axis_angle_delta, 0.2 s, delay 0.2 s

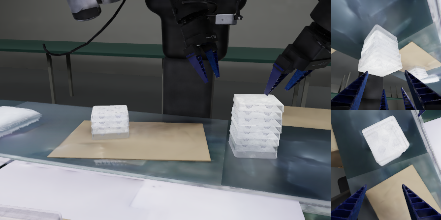R 216 85 180, 14 45 -88, 95 -31 -1, 75. L 313 239 178, -30 -37 -88, 77 -63 1, 77. Camera 942 138 318, -92 -23 -31, -24 97 1

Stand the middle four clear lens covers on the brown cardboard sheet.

right position: 0.1 1.7 -0.3; rotation: -0.96 0.01 -0.27 0.9; gripper: 7.5
left position: 0.2 2.5 -0.1; rotation: 0.90 0.43 0.11 0.4; gripper: 7.8
